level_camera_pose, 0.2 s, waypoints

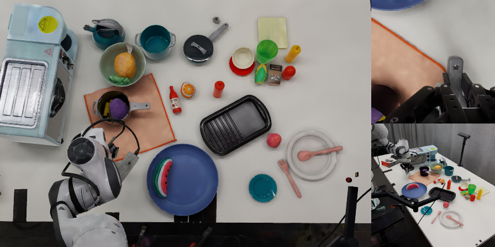R -260 1275 132, 0 100 0, -59 0 -81, 24. Camera 1384, 0 98 21, 100 0 0
R435819283500600500441500419024

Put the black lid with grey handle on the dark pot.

R438818289500600500441500419000
